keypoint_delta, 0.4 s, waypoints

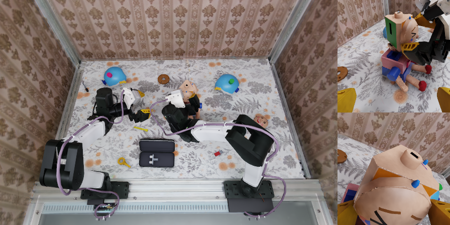R 56 798 525, 22 23 95, 87 -48 -8, 70. L -119 773 485, 86 27 43, 44 1 -90, 82. Camera 958, -2 87 49, 100 3 0

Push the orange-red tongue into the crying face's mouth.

R501499499490509499506496501 L500500500502500496498500504
